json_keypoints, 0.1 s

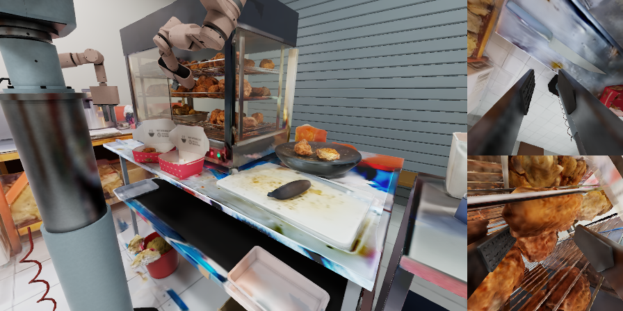R 550 161 351, 68 60 -41, -42 78 46, 82. L 314 584 175, 1 0 -100, 57 -82 1, 32. Camera -74 -723 335, 71 63 -31, 67 -75 0
{"right": {"points": [468.6, 88.6, 400.4, 571.5, 121.3, 327.4, 529.2, 201.1, 374.4]}, "left": {"points": [312.8, 584.1, 294.9, 328.4, 562.7, 175.1, 299.1, 605.1, 174.8]}}

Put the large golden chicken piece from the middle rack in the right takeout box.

{"right": {"points": [470.5, 76.0, 400.5, 569.1, 119.8, 327.3, 518.0, 194.5, 373.9]}, "left": {"points": [312.8, 584.1, 294.8, 328.1, 563.0, 174.9, 299.3, 604.7, 174.6]}}
